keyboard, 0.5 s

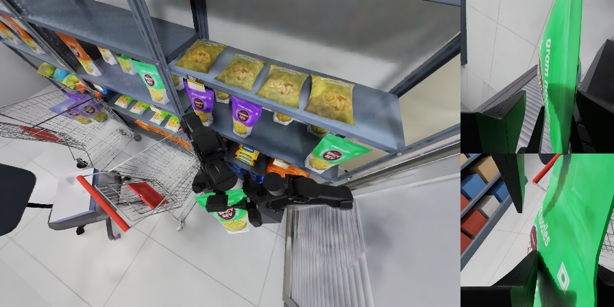R 31 552 78, -87 47 -18, -1 35 94, 23. L -11 527 85, 16 86 -49, 6 49 87, 44. Camera 815, 3 89 46, 100 -3 0

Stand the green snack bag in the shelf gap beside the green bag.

R> f1 l1 x5 L> a8 r105 w11 k15 e1 l7 z42
